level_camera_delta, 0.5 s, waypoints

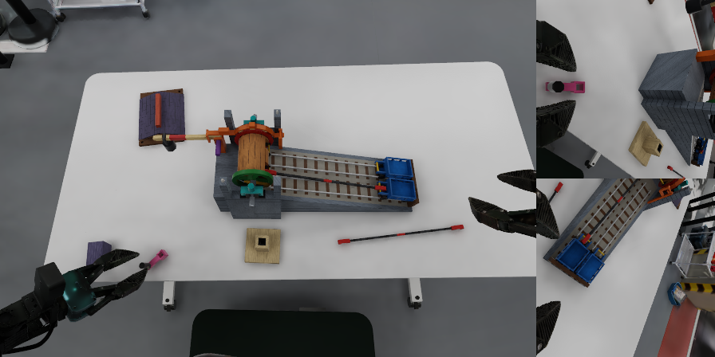R 367 637 245, -42 67 61, 82 0 57, 71. L -309 804 143, 63 56 54, 65 0 -76, 35. Camera 860, -3 92 39, 100 4 0

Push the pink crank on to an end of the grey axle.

R500500500500500500501 L525536519500500500501
